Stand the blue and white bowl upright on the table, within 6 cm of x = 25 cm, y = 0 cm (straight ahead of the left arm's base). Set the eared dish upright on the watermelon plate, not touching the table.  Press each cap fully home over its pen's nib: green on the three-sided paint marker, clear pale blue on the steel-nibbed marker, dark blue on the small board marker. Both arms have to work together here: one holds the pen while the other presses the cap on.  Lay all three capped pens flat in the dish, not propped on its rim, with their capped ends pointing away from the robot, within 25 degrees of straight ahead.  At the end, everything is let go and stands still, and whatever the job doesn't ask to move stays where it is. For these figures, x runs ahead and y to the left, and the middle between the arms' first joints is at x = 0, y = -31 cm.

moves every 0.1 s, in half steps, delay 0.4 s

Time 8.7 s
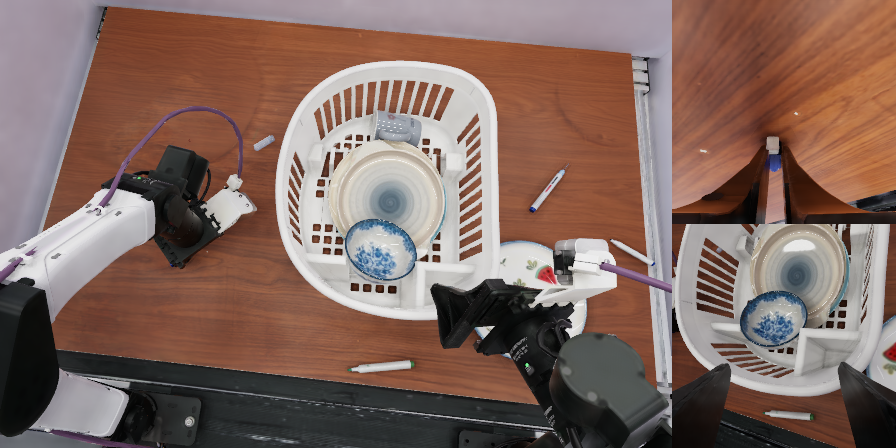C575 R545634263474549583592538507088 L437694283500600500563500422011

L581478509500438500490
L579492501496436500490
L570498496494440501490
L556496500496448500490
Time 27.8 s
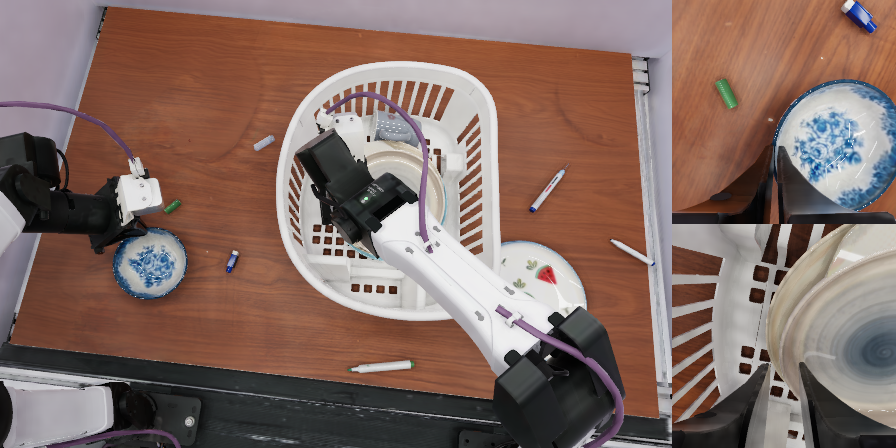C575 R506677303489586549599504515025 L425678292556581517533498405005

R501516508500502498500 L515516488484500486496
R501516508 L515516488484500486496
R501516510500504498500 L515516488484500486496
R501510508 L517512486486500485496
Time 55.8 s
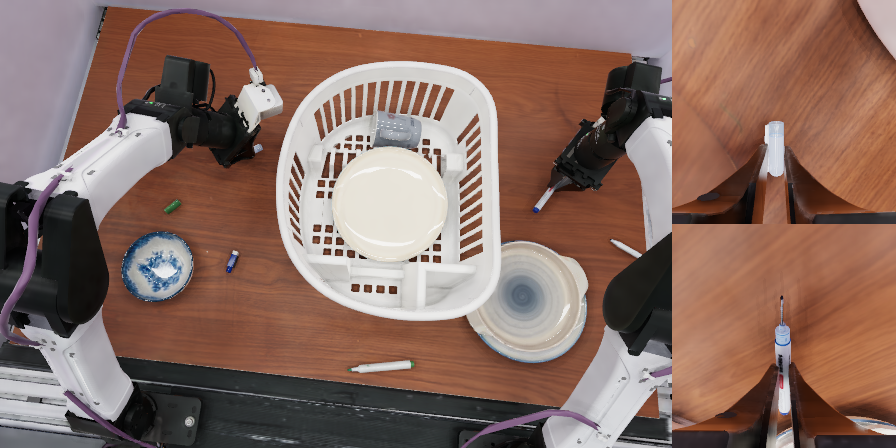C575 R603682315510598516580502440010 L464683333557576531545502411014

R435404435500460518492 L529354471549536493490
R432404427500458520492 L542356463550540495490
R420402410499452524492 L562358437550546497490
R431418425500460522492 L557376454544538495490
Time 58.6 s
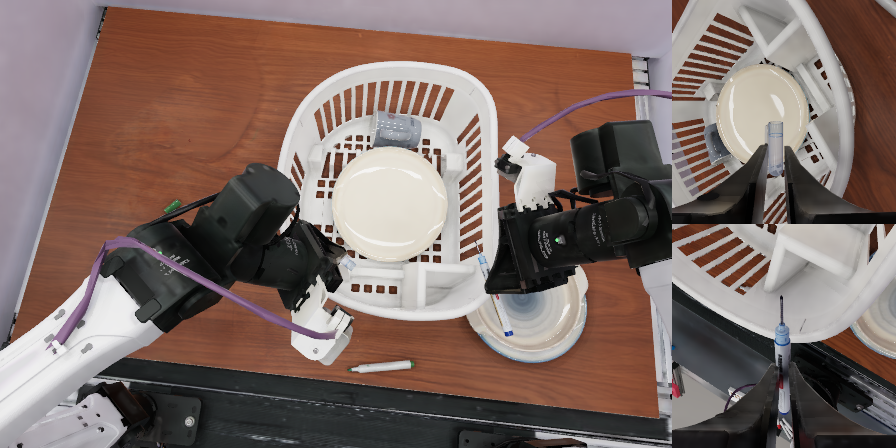C575 R550641260454589501585543529010 L510643267575565490443556440014

R450492447505474524492 L541444489530514477490
R457492454504478522492 L536446498528508477490
R463494460504480522492 L532448502526506477490
R463496454502480522492 L532450501524506479490
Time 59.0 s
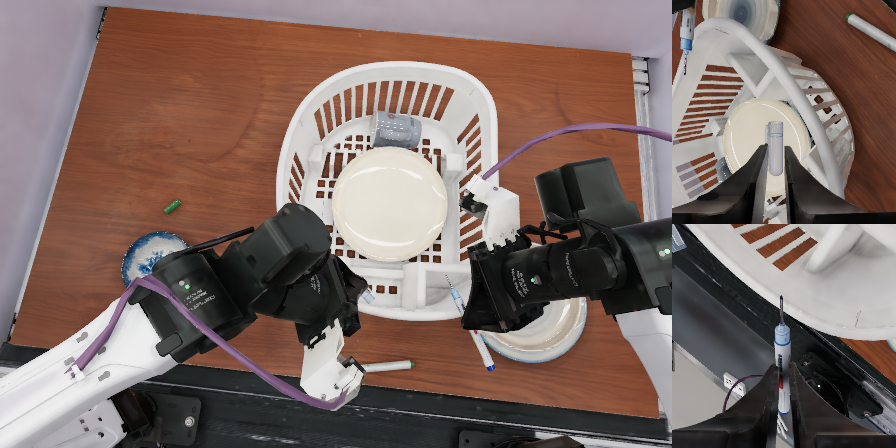C575 R543642251449586496579548539010 L515644259574566485436560452014

R465492456502480522492 L532448501522506479490
R468490461504482520492 L531448505522504478490
R472490467504484518492 L529448509520502478490
R474492469502486518492 L529450509520502478490
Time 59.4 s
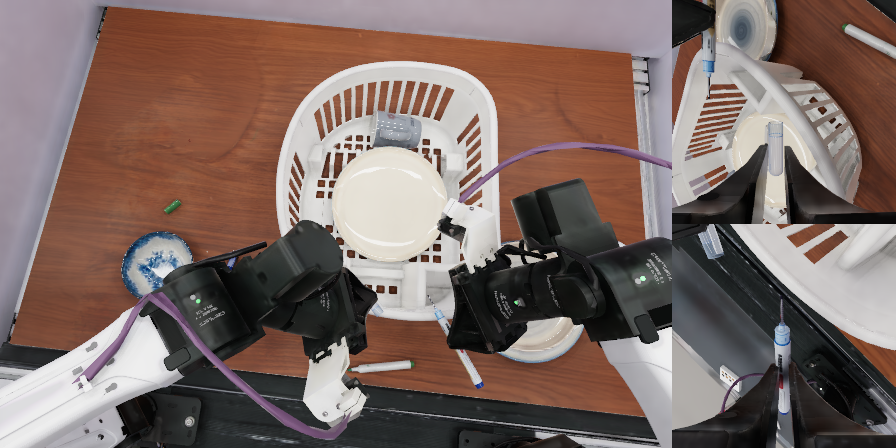C575 R539643245446584492573551545010 L517645256573566483434562458014

R474492469502486518492 L527450509520502480490
R474492467500486518492 L527452507520502480490
R476492466502486518492 L527452509518502480490
R479490472502488516492 L525452511518500480490
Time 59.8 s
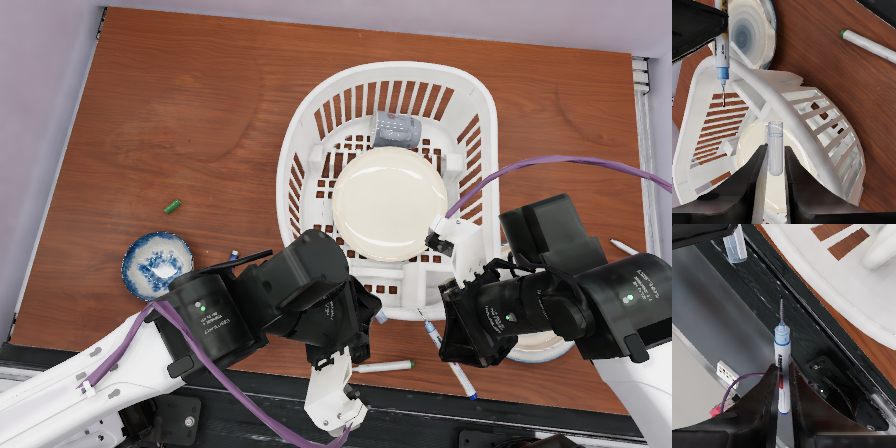C575 R537644243445583491570552549010 L518644254573566482434563460014

R483488476502490516492 L524452514518500480490
R484488480500492514492 L524452514516500480490
R484488482500492514492 L524452514516500480490
R484488482500492514492 L524452514516500480490
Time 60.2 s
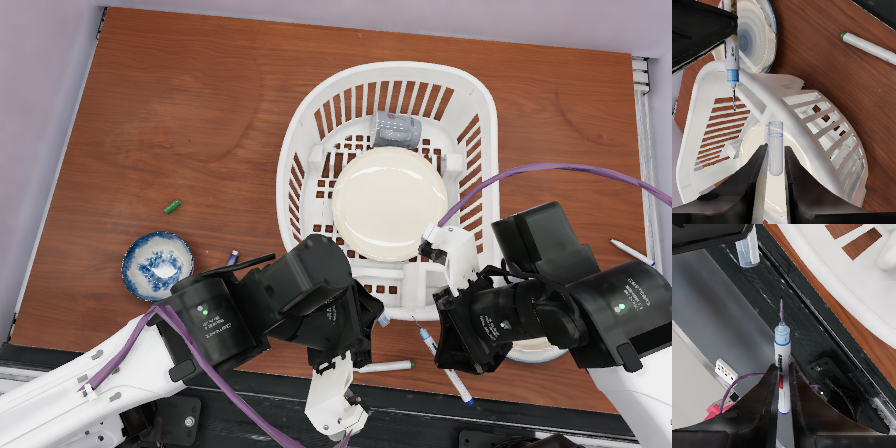C575 R536644241444582490568553550010 L519644254573566482433564462014

R484488482500492514492 L522454514516498480490
R486490483499492512492 L519456512512498483490
R491492487499494510492 L513462509510498485490
R495496492501496506492 L507472505507500489490
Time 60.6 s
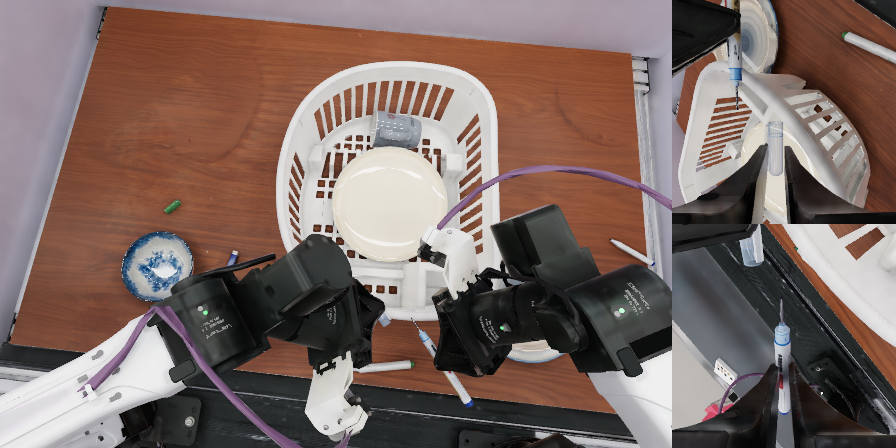C575 R535644240443581489567554551010 L520644254574565483434566464014

R498500496 L502482502503500494490
L500494500
hold
L498504498
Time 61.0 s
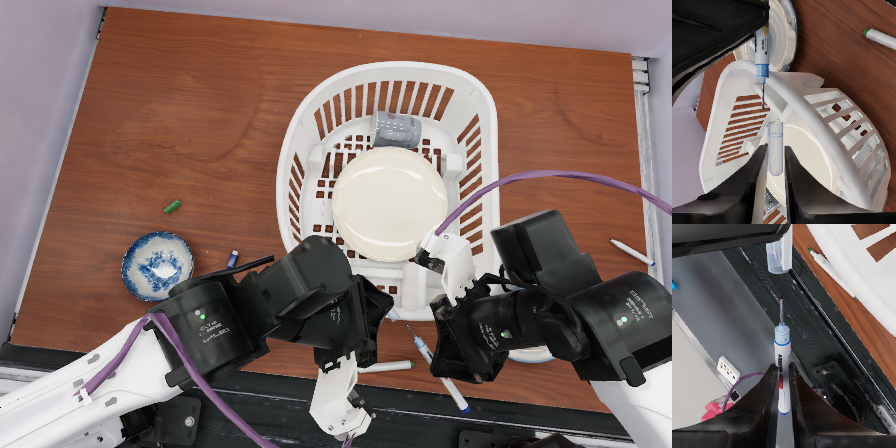C575 R534643239439579488563557553010 L522639255578561487439572467014

L498504498
L500504500
L500504498
L500504498
L500504500
L500504498
L500504498
L500504498
L500504500
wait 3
L500506498
L500510496
L503510492
L507510487
L508510485
L507512489
L506512497
L502512502
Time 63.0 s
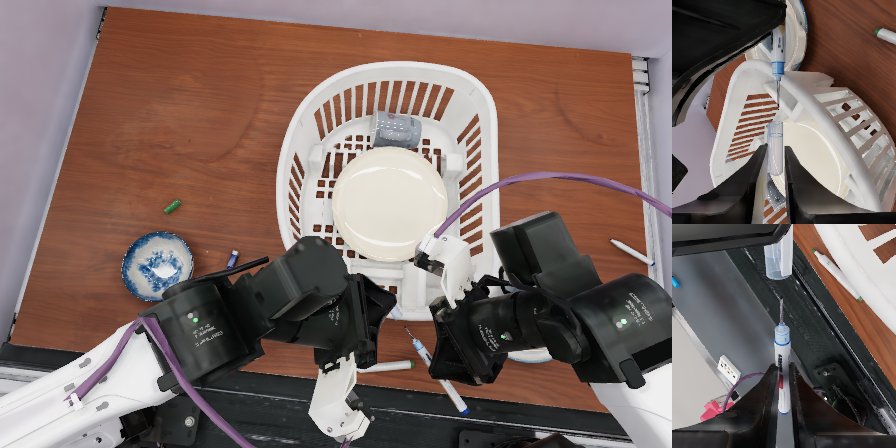C575 R534643238439578487562557553010 L522638255579560486439573468014

L502510504500494500490
L502510504
L502510504
L501508506
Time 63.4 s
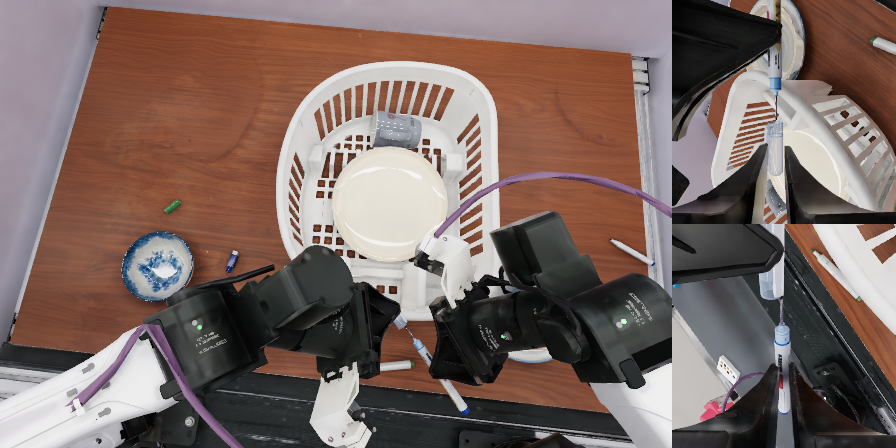C575 R534643238439579488563557553010 L523638253579560485439573469014

L500506504
L502500504
hold
hold
hold
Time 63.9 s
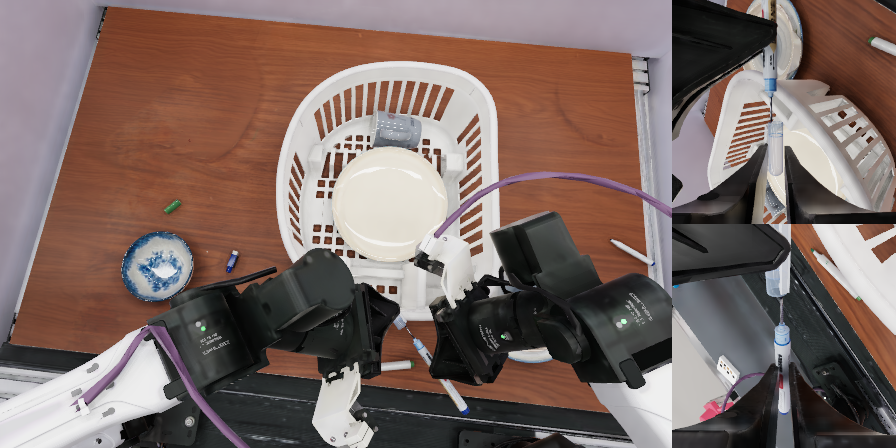C575 R534643239439579488563557553010 L523640253579560486439572467014

hold
hold
L502500496
L503500494
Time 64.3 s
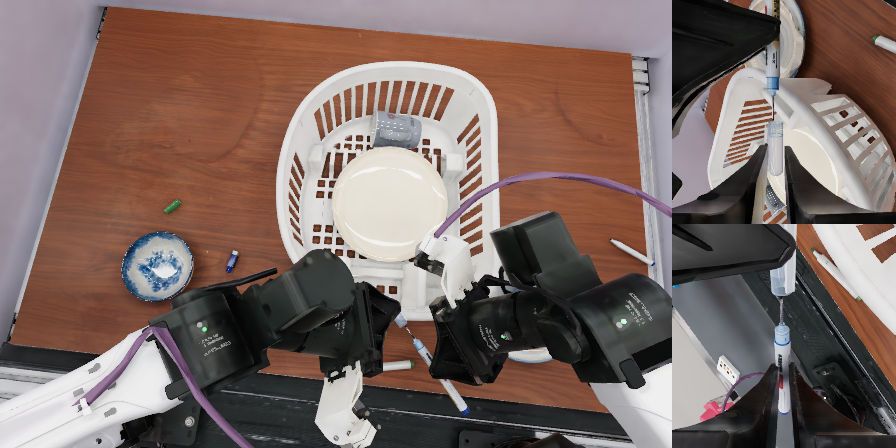C575 R534643239439579488563557553010 L523640253579560487440573467014

L507502489
L511502487
L511504487
L511504487
L509506493
L508506495
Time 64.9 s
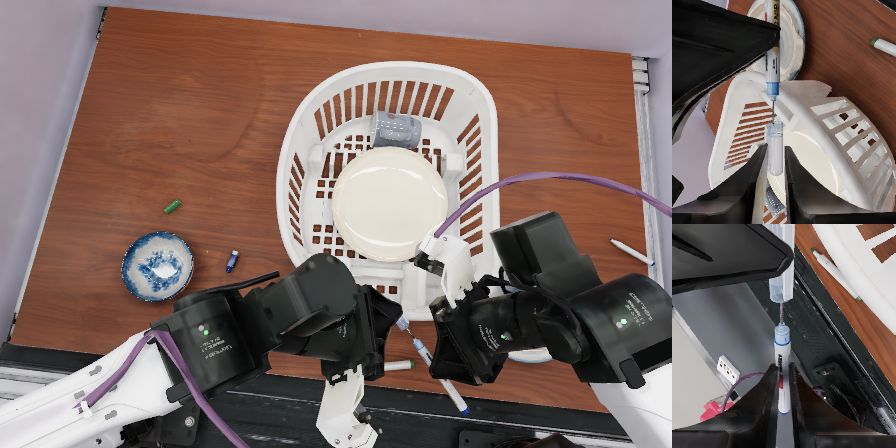C575 R534643239439579488563557553010 L524639251579560486440573468014

L508506495
L508508495
L508508495
L506508497
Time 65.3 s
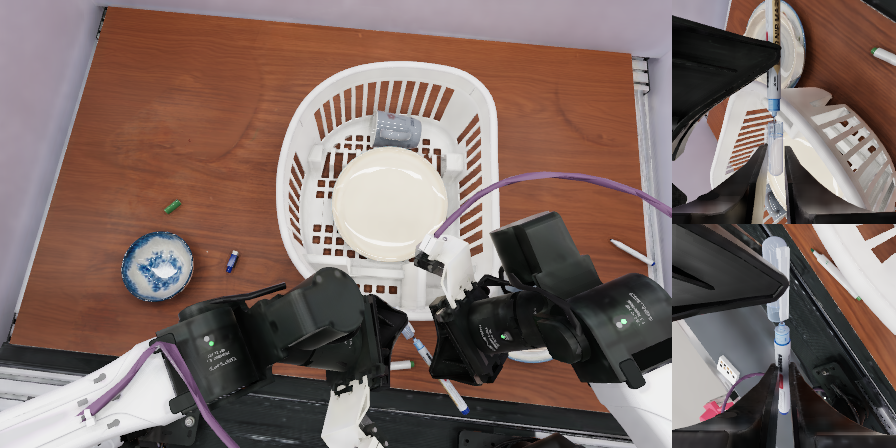C575 R534643239439579488563557553010 L526639249579559487440573468014

L504508500
L504506500
L502506500
L502506500
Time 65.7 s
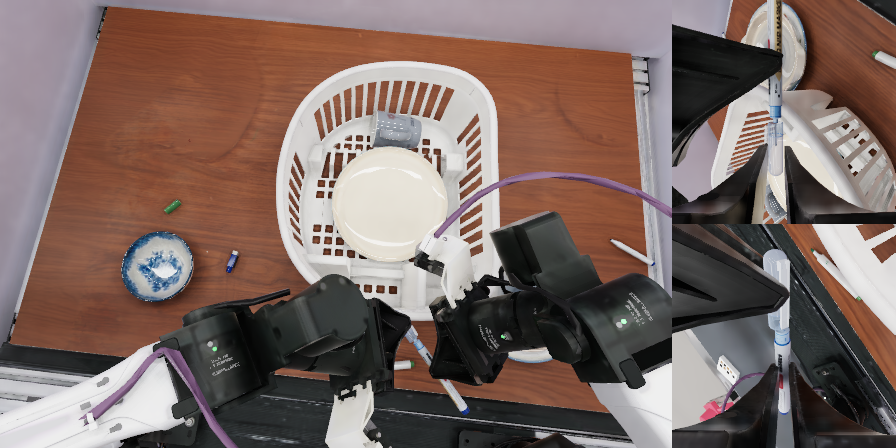C575 R534643239439579488563557553010 L526640249579560487440573468014

L502506500
L502504500
hold
hold
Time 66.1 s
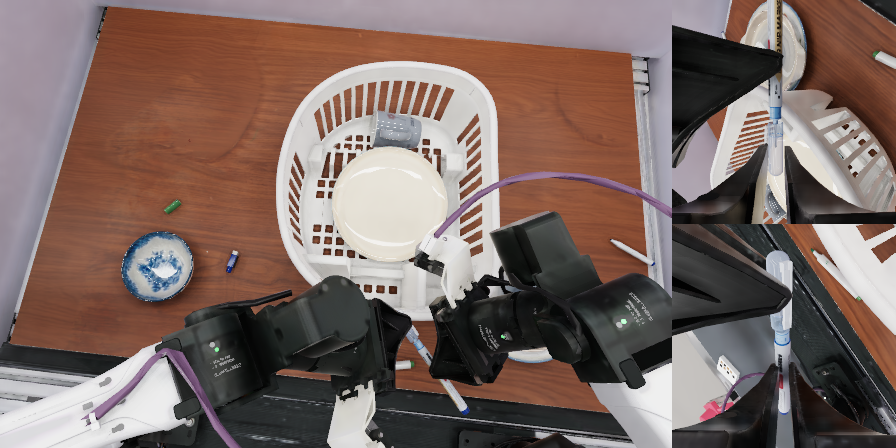C575 R534643239439579488563557553010 L527640249579560487440573468014

L500502496
L502502496
L503502494
L505502491
L505504491
L505504491
R490494517509500507492 L509504473496506500490
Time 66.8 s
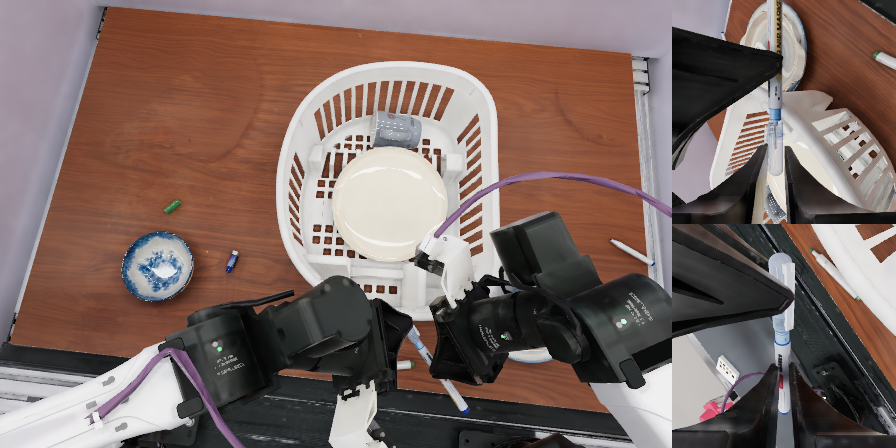C575 R534643239440579488563556554010 L527640248579559487440573468014

R482490536517500512492 L515502452492516497490
R472484555526500517492 L519502436487524495490
R464478572535500522492 L521500419483530494490
R459474581539500526492 L521498413481534494490
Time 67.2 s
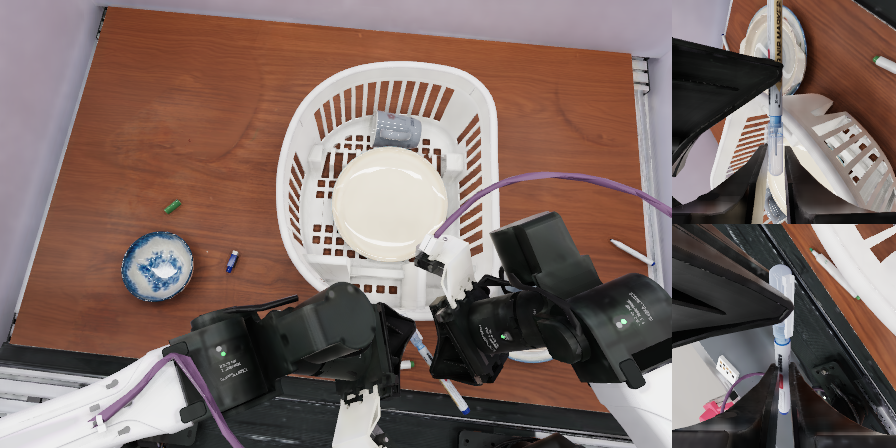C575 R534643238440579487563556553010 L528640247579560488440573468014

R457470587543500527492 L518498407479536494490
R457470585543500527492 L518498409479536494490
R457470585543500527492 L518498409479536494490
R470480560528500519492 L511498438485524496490
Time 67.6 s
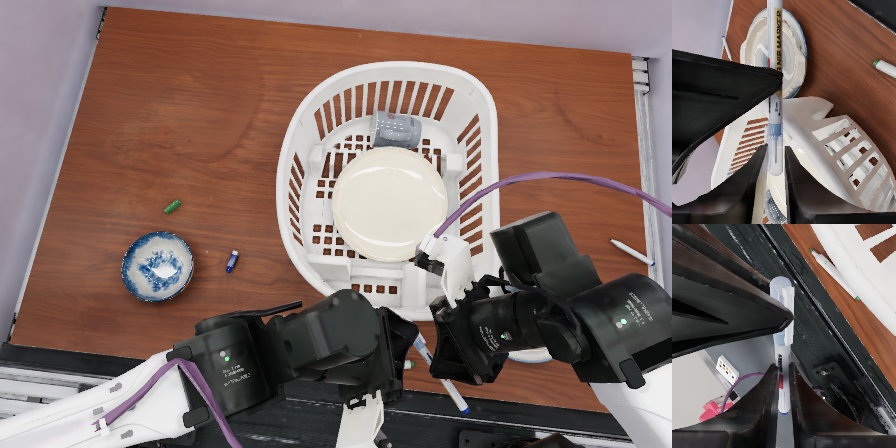C575 R534643239440579488563556554010 L529640246579559487440573468014

R480488538517500512492 L508500461492516499490
R481490532515500512492 L506502465492514499490
R488492519509500507492 L504502479496508500490
R495496507502500504492 L499502492498502500490
R496496504 L499502494
R501498494496500500492 L496502502502498502490
R505500487492500499492 L493502511504496504490
R508500479490500497492 L492502517504492504490
R510502477487500495492 L490502521504492504490
R510502477487500495492 L490502521504492504490
R510502477487500495492 L492502521504492504490
R506500483492500497492 L493502513504494504490
R503500490494500499492 L495502507502498502490
R500498496496500500492 L496502502
R496498502500500502492 L498502498500502502490
R496498502
R496498502
R496498502
R496498502
R498498502
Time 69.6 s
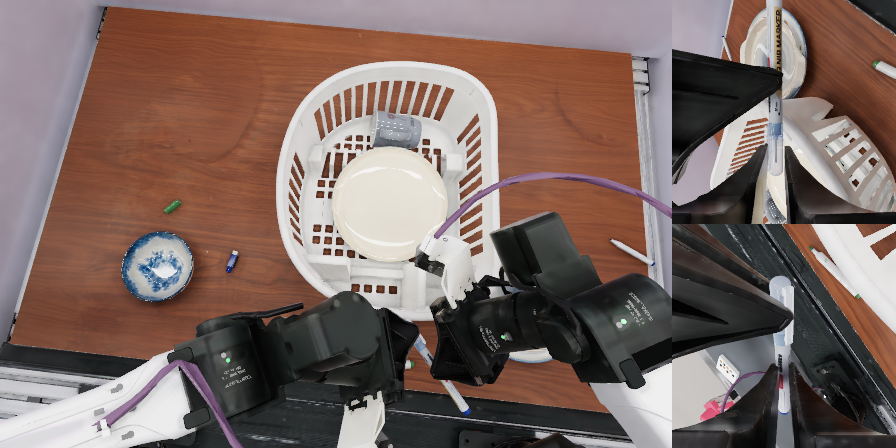C575 R534643238440579487563556553010 L529640246579559487440573468014

R498498502
R498498502
R496498502
R498498502
R498496502
R498496502
R498496502
R498496502
R498496502
R498496502
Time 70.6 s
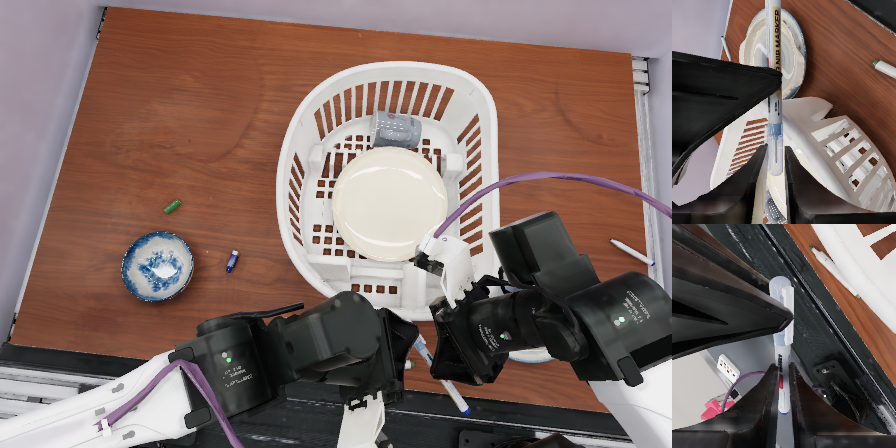C575 R534643238440579487563557553010 L529641246579560487440573468014

R498496502
R498496502
R498496502
hold
